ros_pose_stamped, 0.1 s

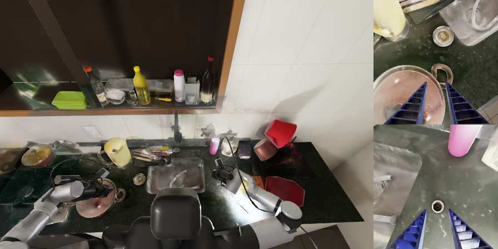R 442 -276 47, 63 20 -75, 31 -95 1, 40. L 290 376 182, 42 -27 -87, -54 -84 0, 35. Camera -62 -55 1107, 67 -2 -75, -2 -100 0
right_pose: {position: {x: 0.4421, y: -0.2757, z: 0.0468}, orientation: {x: -0.923, y: -0.151, z: -0.350, w: 0.051}}
right_gripper: {position: 0.0400}
left_pose: {position: {x: 0.2897, y: 0.3761, z: 0.1816}, orientation: {x: 0.927, y: -0.271, z: 0.249, w: 0.071}}
left_gripper: {position: 0.0350}

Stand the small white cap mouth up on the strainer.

right_pose: {position: {x: 0.4358, y: -0.2759, z: 0.0448}, orientation: {x: -0.915, y: -0.139, z: -0.375, w: 0.057}}
right_gripper: {position: 0.0411}
left_pose: {position: {x: 0.2898, y: 0.3760, z: 0.1816}, orientation: {x: 0.927, y: -0.271, z: 0.249, w: 0.071}}
left_gripper: {position: 0.0361}
